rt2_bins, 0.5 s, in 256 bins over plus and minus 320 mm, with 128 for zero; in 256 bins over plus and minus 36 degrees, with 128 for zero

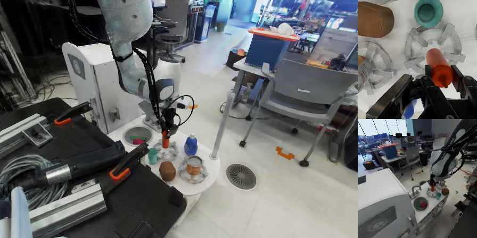R 615 42 124, 0 0 -100, 21 98 0, 33. Camera 176 -353 668, 64 48 -61, 65 -75 9

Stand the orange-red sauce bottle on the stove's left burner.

0 128 128 128 128 128 128 254
